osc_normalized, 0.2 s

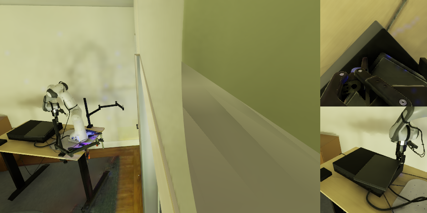R 446 -177 6, -2 10 -99, -70 71 9, 75. Camera -1207 1595 1154, 14 -90 -41, -99 -15 0

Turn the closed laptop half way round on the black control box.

[-0.013, 0.024, -0.002, -0.004, -0.003, -0.021, -0.81]
